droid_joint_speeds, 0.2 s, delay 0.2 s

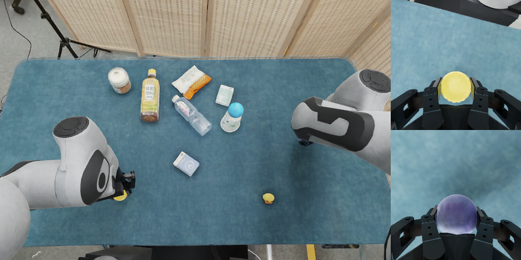R joints -8 13 -3 -136 1 149 71, 495 -347 81, -1 0 -100, -79 62 0, 50. L joints 3 -12 -4 -170 -10 142 123, 252 237 68, -27 -9 -96, -35 94 1, 42. Camera 174 5 842, 37 3 -93, 10 -99 1

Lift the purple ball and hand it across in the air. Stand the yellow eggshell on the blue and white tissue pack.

[0.01, 0.00, 0.00, 0.00, 0.00, 0.00, 0.00, 0.89, 0.00, 0.00, 0.01, 0.00, 0.00, 0.00, 0.00, 0.97]
